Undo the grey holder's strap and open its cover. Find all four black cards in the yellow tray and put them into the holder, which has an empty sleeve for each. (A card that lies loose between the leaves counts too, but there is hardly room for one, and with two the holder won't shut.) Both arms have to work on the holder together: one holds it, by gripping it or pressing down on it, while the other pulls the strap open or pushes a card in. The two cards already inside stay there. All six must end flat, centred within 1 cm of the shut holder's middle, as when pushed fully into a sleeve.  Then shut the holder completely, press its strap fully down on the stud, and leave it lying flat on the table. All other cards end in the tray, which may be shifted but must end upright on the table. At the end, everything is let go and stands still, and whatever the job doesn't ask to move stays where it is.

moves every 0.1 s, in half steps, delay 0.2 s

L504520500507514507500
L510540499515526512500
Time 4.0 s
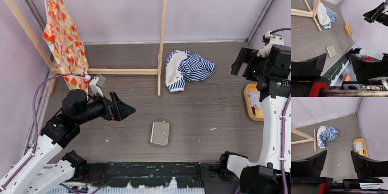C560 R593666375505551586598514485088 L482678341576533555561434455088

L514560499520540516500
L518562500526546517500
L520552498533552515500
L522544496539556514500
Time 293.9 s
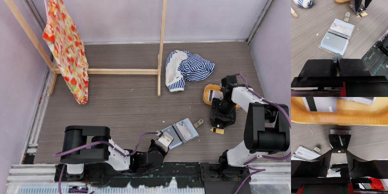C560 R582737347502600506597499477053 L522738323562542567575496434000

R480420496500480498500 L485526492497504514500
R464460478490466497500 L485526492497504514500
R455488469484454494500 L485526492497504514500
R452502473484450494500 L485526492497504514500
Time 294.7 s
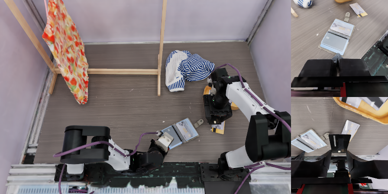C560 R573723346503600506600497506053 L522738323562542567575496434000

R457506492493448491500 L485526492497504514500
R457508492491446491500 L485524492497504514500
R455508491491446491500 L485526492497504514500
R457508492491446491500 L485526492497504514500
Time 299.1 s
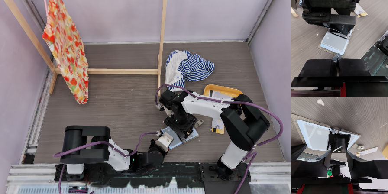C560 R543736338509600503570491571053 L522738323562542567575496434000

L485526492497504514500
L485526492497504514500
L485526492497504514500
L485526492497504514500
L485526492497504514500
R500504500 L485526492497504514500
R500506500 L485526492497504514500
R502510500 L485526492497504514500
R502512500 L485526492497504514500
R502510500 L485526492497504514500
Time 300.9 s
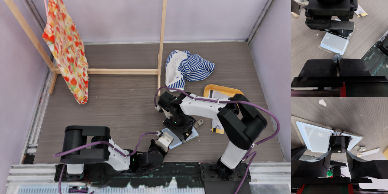C560 R542738337511599504570490571053 L522738323562542567575496434000

R486494501 L485526492497504514500
R488494501 L485526492497504514500
R486494501 L485526492497504514500
R488494501 L485526492497504514500
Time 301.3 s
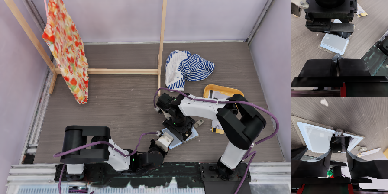C560 R542738336512599504570489571053 L522738323562542567575496434000

R488494501 L485526492497504514500
R488494503 L485526492497504514500
R490494503 L485526492497504514500
R490496503 L485526492497504514500
R492498501 L485526492497504514500
L485526492497504514500
L485526492497504514500
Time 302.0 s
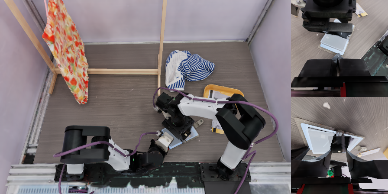C560 R541738336511599504570489571053 L522738323562542567575496434000

L485526492497504514500
R496500500500502502514 L485526492497504514500
R494500497500502502506 L485526492497504514500
R496496500493510513507 L485526492497504514500
R496494498483516528500 L485526492497504514500
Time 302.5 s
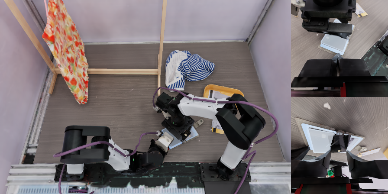C560 R541738336511599504570489571059 L522738323562542567575496434000

R500490500476522538505 L485524492497504514500
R498486502473526548500 L485526492497504514500
R504488502482530538500 L485526492497504514500
R510492501489534529500 L485526492497504514500
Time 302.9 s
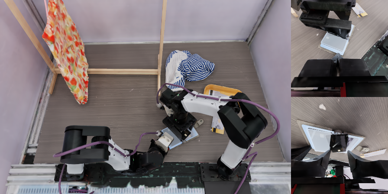C560 R541737337502600496577501564064 L522738323562542567575496434000

R513504495492532517500 L485526492497504514500
R517516490495532510500 L485526492497504514500
R517518488496522504500 L485526492497504514500
R515514489498514502500 L485526492497504514500
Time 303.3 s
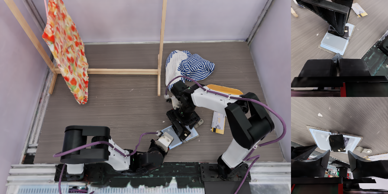C560 R541736339486599491585517550065 L522738323562542567575496434000

R513508493500508500500 L485526492497504514500
R515506493 L485526492497504514500
R508506485 L485526492497504514500
R500506478 L485526492497504514500
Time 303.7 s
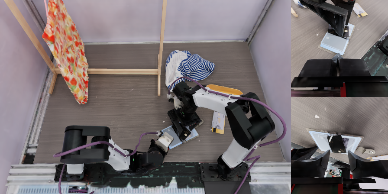C560 R541737338483598491588519544065 L522738323562542567575496434000

R493506471 L485526492497504514500
R487506469 L485524492497504514500
R481506470 L485526492497504514500
R481504474 L485526492497504514500
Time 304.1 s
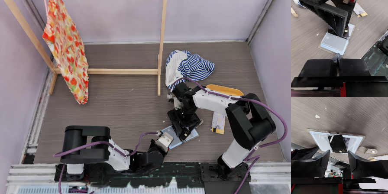C560 R539737337483598492589519543065 L522738323562542567575496434000

R478504482 L485526492497504514500
R475504487 L485526492497504514500
R468504495 L485526492497504514500
R466504501 L485526492497504514500
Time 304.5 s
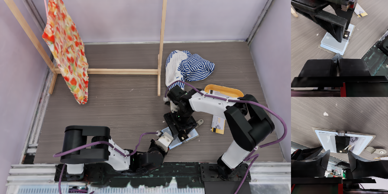C560 R535737334483598491588519543065 L522738323562542567575496434000

R469504507 L485526492497504514500
R471504509 L485526492497504514500
R475502510 L485526492497504514500
R475500510 L485526492497504514500
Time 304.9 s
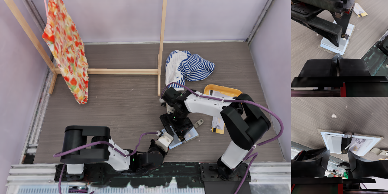C560 R531737333484598491589519542065 L522738323562542567575496434000

R479500508 L485524492497504514500
R479500508 L485526492497504514500
R479500506 L485526492497504514500
R477500506 L485526492497504514500
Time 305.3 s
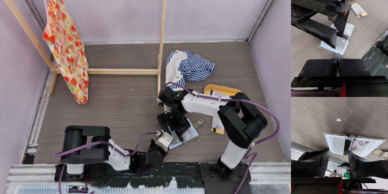C560 R528737333484598491589519542065 L522738323562542567575496434000

R481500506 L485526492497504514500
R487500507 L485526492497504514500
R489500507 L485526492497504514500
R489500507 L485526492497504514500
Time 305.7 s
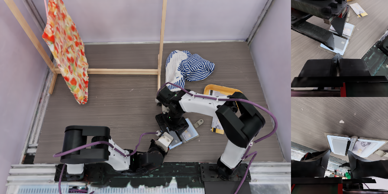C560 R527737333484598491589518542065 L522738323562542567575496434000

R491500507 L485526492497504514500
R491500507 L485526492497504514500
R491500507 L485526492497504514500
R491498507 L485526492497504514500
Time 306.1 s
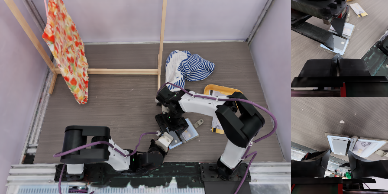C560 R527737333485598491589518541065 L522738323562542567575496434000

R491498507 L485526492497504514500
R493498507 L485526492497504514500
R493498505 L485526492497504514500
R493498505 L485526492497504514500
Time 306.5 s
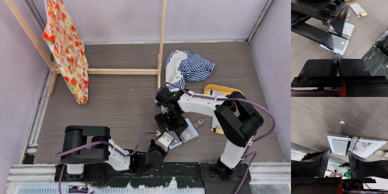C560 R526737333486599491589517542065 L522738323562542567575496434000

R493498505 L485526492497504514500
R493498505 L485526492497504514500
R493498505 L485526492497504514500
R493498505 L485526492497504514500
R493498505 L485526492497504514500
R496498504 L485526492497504514500
R496500504 L485526492497504514500
R496500504 L485526492497504514500
R496500504 L485526492497504514500
R496500504 L485526492497504514500
R496500504 L485526492497504514500
R496500502 L485526492497504514500
R496500502 L485526492497504514500
L485526492497504514500
L485526492497504514500
R507488507 L485526492497504514500
R517476512500498502500 L485526492497504514500
R539476532502498498511 L487516493497504514500
R557476552505496492511 L490506495497504514500
R573482550501498486508 L490502495497504514500
R595496536496496476512 L492494495497504514500
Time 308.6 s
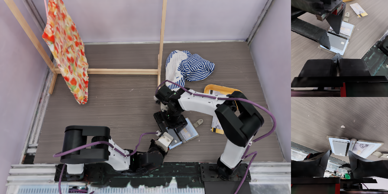C560 R525735340480598496588520543076 L522738323561542567575496434000

R602506522493494471512 L494488495497504512500
R605512513489494467508 L498482498497504510500
R600516500485496466500 L504478498
R586516481481496468500 L502468496
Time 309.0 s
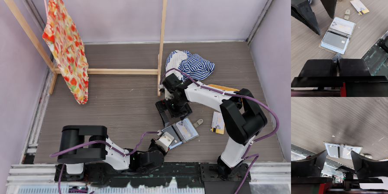C560 R529732350479598503588518543087 L521738323560546566574499433000

R572516465479496470500 L501458494
R563514458479496474500 L503458494
R561512456479496474500 L503458492501500492500
R559512456478498476500 L507456491501500488500
